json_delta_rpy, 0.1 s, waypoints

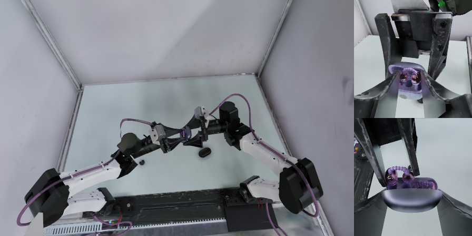R 213 -46 228, -1 99 -14, 100 1 -1, 64. L 197 -30 269, 29 -95 15, -95 -31 -10, 29. Camera -186 2 956, 56 -3 -83, -7 -100 -2

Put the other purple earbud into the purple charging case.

{"right": {"position": {"x": 0.3, "y": -0.1, "z": 0.1}, "rotation": {"roll": 0.0, "pitch": 0.1, "yaw": -0.2}, "grip": 0.27}, "left": {"position": {"x": -1.8, "y": -2.3, "z": -7.9}, "rotation": {"roll": -0.5, "pitch": -2.0, "yaw": -0.5}, "grip": 0.25}}
